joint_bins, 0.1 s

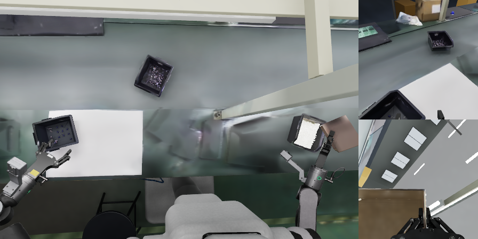R joints -59 18 36 -119 -82 14 -25, 296 -501 258, 93 -30 21, 1 59 81, 4. L joints 63 46 -57 -91 -40 4 -66, 258 519 151, 69 -43 -58, -51 -86 2, 70. Camera 304 150 1016, 6 -10 -99, -2 -100 10

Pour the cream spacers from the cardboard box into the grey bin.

131 126 126 142 128 127 104 0 128 128 128 128 128 128 128 255
